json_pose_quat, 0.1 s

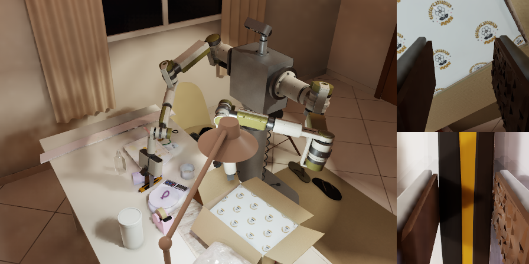R 637 -68 16, 17 4 -98, 21 -98 0, 26. L 468 360 299, -21 -2 -98, -42 -90 11, 28. Camera 1218 1230 1292, -47 -68 -56, -83 56 0
{"right": {"position": [0.637, -0.068, 0.016], "rotation": [0.010, -0.991, -0.105, -0.087], "gripper": 0.026}, "left": {"position": [0.468, 0.360, 0.299], "rotation": [0.034, 0.970, -0.218, -0.098], "gripper": 0.028}}

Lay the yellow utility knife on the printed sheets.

{"right": {"position": [0.636, -0.069, 0.015], "gripper": 0.000}, "left": {"rotation": [0.034, 0.970, -0.218, -0.097]}}
